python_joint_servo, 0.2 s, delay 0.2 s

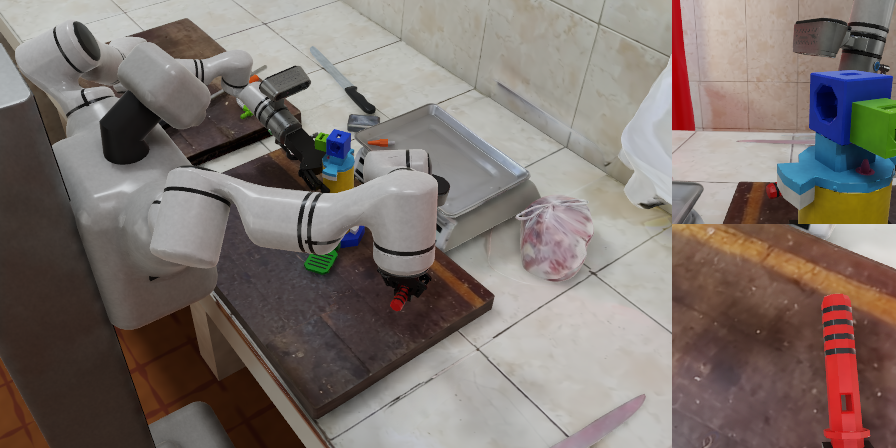R joints 51 51 -142 -104 -93 -59 206, 343 -240 94, 17 11 -98, 47 -89 -1, 20. L joints -34 -92 113 60 47 66 -82, 367 0 167, 10 -96 -26, -100 -10 0, 58. Camera -221 -833 1010, 42 60 -68, 82 -58 0
right.servo_j([0.892, 0.886, -2.479, -1.809, -1.619, -1.031, 3.592])
right.gripper.move(0.020)
left.servo_j([-0.596, -1.598, 1.978, 1.053, 0.820, 1.159, -1.440])
left.gripper.move(0.058)

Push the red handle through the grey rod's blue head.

right.servo_j([1.027, 0.710, -2.313, -2.075, -1.456, -1.201, 3.826])
right.gripper.move(0.007)
left.gripper.move(0.044)
